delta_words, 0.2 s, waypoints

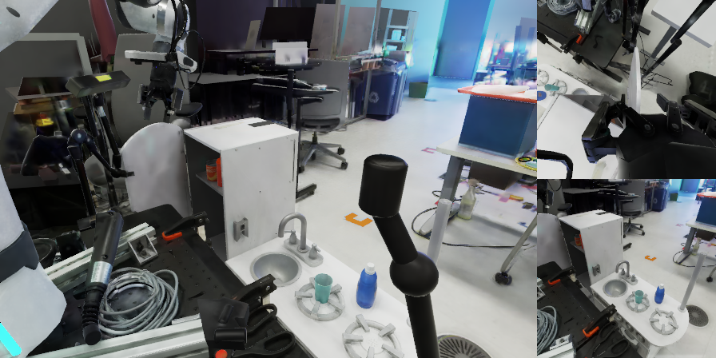R -337 235 934, -19 91 -38, -92 -3 39, 70. Camera 677, 0 42 91, 100 0 0

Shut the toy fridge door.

R right 4 down 31 near 2 cw 2 tipright 1 close 45
